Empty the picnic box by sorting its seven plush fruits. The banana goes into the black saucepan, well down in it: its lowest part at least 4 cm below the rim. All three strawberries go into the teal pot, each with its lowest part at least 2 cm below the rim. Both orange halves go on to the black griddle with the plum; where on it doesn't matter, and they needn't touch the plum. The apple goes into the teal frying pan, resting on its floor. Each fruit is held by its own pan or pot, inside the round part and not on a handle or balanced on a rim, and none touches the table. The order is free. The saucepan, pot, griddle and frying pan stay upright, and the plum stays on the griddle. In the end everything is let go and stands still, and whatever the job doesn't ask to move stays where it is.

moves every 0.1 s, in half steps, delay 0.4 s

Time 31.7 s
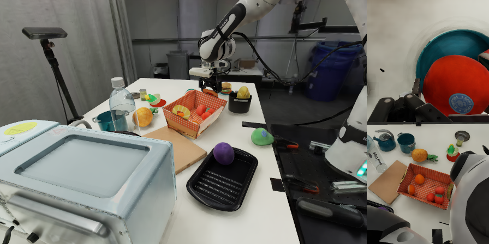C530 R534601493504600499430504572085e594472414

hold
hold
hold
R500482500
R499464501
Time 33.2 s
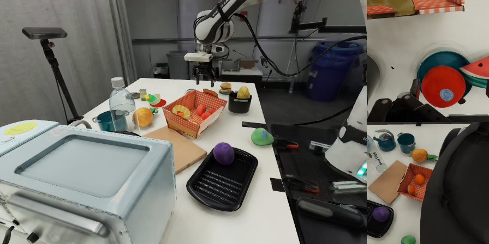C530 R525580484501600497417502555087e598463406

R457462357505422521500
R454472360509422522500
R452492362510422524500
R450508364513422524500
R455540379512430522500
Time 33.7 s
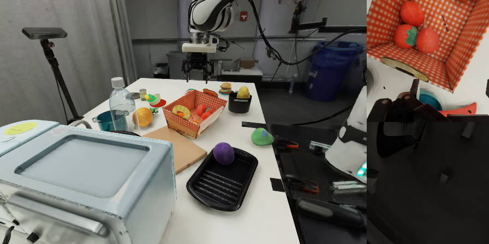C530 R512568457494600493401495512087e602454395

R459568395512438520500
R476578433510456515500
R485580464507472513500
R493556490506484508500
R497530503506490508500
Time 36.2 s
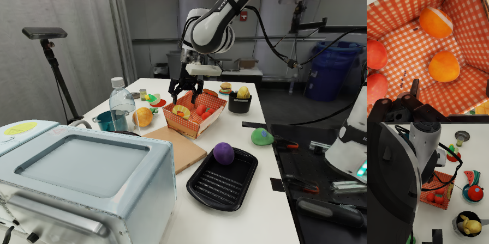C530 R498580425481598493415480452085e600453389

R477580501
R476562502
R475548506
R475532509
R478522512
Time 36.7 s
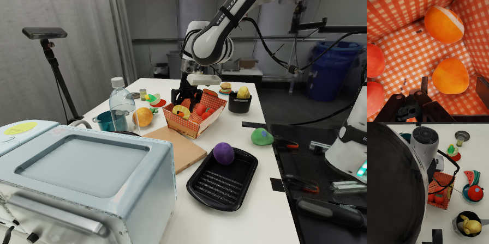C530 R498590424482598493416481449066e596456392

R480516512
R482512510
R483512509
R483514509
R485514507
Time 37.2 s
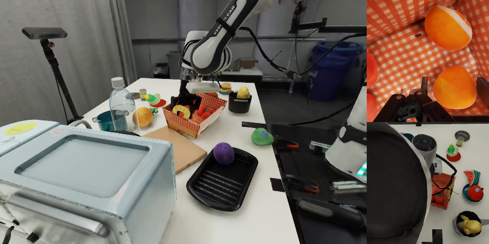C530 R497596423482598492417480448066e593460394

R487512505
R493506502
hold
hold
R503496500
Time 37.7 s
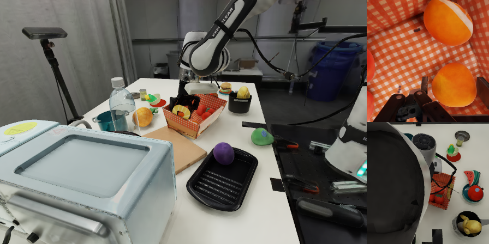C530 R495597424482598494417481447066e591461394

R503496500
R504496498
R504496498
R504496498
R504496498
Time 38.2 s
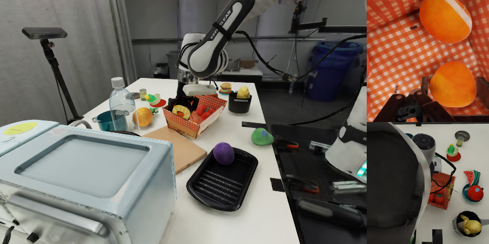C530 R494598425482598494417482448066e590462394

R504496498
R504496498
R504496498
R504496498
R504498498
R504498498
R504500498
R504500498
R504500498
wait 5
R500500500499500501460
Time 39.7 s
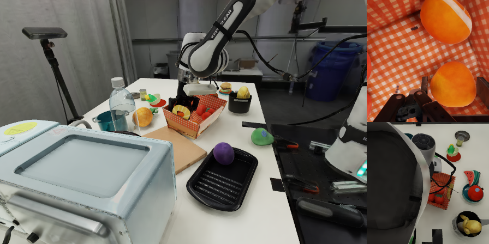C530 R495598424482598494417482448066e590461394

R500500500499500501460
R500500500499500501460
R500502500499500501460
R500502500499500501460
R499502499500500500460
R499502499500498500460
hold
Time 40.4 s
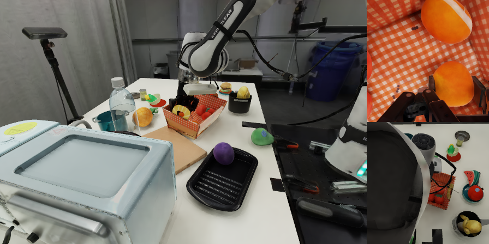C530 R495598425482598494417482448049e591461394

R501486499
R504470501
R511436503
R518406504
R531368496
R541340492
R551342452500492494490
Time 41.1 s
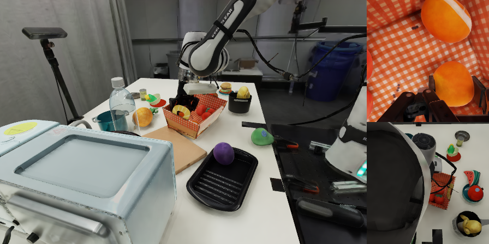C530 R495596425482598494417481448049e592460393

R559354418500486492490
R562396371501480487490
R561434343503476486490
R557472328504476484490
R553498323504478484490
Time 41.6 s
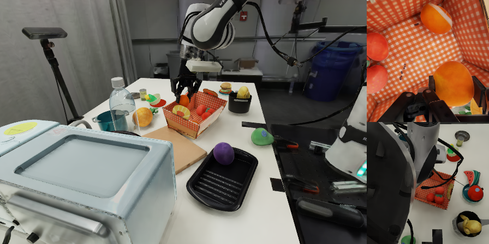C530 R498574424482598495417482447049e603451385

R548516328502480483490
R546526333504480484490
R539536341504480484490
R535542345504480484490
R529550348504480484490
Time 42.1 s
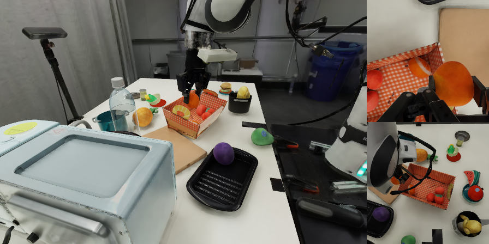C530 R507565395490599494425489434049e614444371

R523560351503480486490
R515574357503480486490
R508586361501482487490
R496596394500488492490
R487600421498492496490
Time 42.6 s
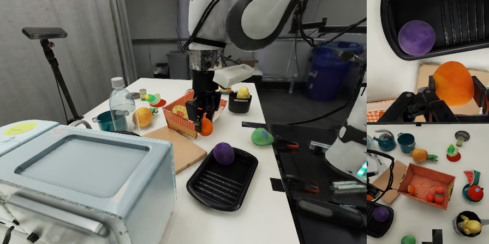C530 R515573363501600494435496424049e614444365

R479594455
R474586478
R473570491
R472558495
R472544492
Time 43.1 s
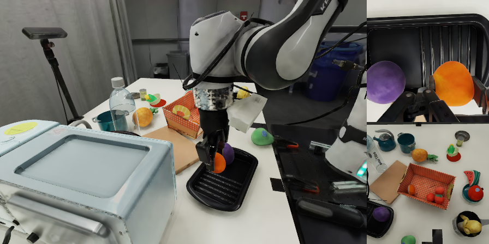C530 R521588342508600496444501417049e604447366

R470536491
R471522489
R473514491
R473508494
R474506495
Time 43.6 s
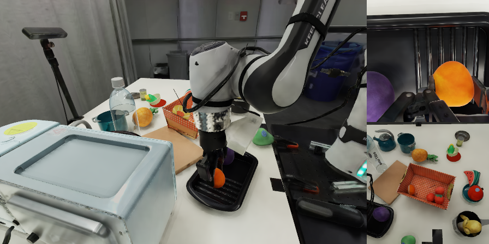C530 R521600341509599495445501417049e595452369

R474506495
R476506496
R480506495
R486506495
R491504497
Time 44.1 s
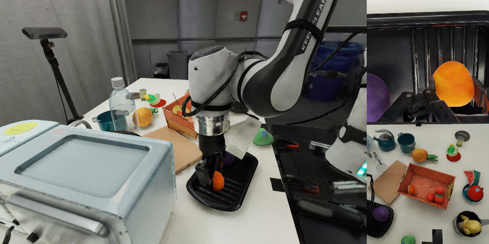C530 R520601341509599494444500417049e593453370

hold
hold
R503498503
R503496503
R504496501
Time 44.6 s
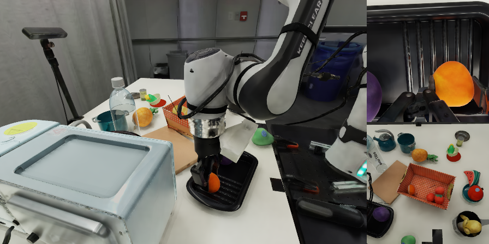C530 R517602340508600495444501417049e591454369

R504496501
R504496501
R504496501
R504496501
R504496501
R504496501
R504496501
R504496501
R504498501
R504498501
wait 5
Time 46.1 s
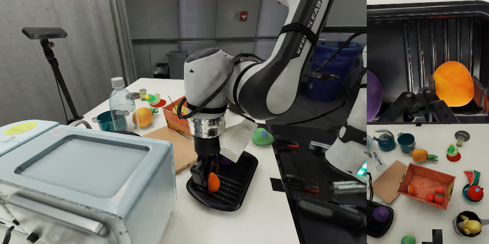C530 R517602340508600495444501417049e591454369

R499500499500500500514
R499500499500500500513
R500500500500500500513
R500500500500500500508
hold
hold
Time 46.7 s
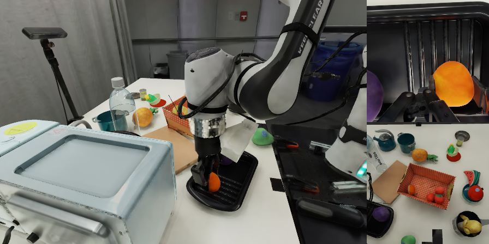C530 R518602340508600495444501417052e591454369

R497484500
R496468502
R493434513
R495406523500498497500
R494386564503494494500
R492378598504490493500
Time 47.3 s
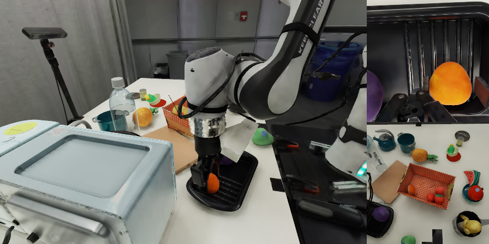C530 R517601340508600495444501417062e592454369

R492390633504486490500
R492406653504484487500
R494428663503484486500
R491444666503482486500
R491460669503480486500
